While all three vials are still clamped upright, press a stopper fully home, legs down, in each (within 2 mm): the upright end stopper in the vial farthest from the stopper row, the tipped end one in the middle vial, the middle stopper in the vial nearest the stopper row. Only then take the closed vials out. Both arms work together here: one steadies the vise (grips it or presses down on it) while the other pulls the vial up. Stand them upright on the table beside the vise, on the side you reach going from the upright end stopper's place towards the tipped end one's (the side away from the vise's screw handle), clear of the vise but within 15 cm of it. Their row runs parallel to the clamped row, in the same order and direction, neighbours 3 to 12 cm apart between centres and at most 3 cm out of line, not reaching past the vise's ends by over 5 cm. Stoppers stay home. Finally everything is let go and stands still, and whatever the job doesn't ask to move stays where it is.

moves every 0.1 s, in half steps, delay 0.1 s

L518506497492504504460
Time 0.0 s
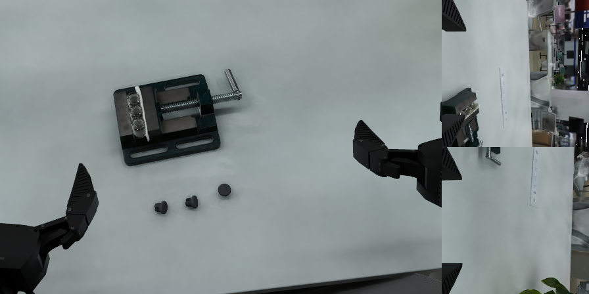C564 R556660342481558579597500524108e587653224 L441661328507526596600501493108e439654181

L538512494482510505460
L556510495476514507460e450500534
L564510495474516509460e446502549
L568510493473518511460
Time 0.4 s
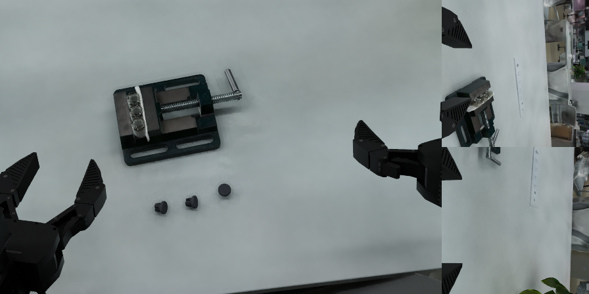C564 R556660342481558579597500524108e587653224 L449665326512541591599502486067e434654185

L568510493474516509470
L568508495474516509482
L568508497474516509493
L568508497474516509500
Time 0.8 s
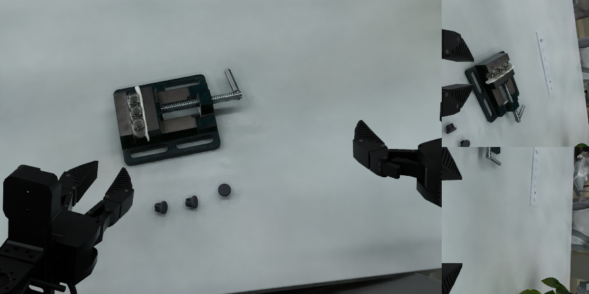C564 R556660342481558579597500524108e587653224 L463670323518561577596505474033e430656201

L568510497474518509500e459478610
L566514497474518509500e422452622
L552524492467516512500e414436630
L538516492471512511500e431442611
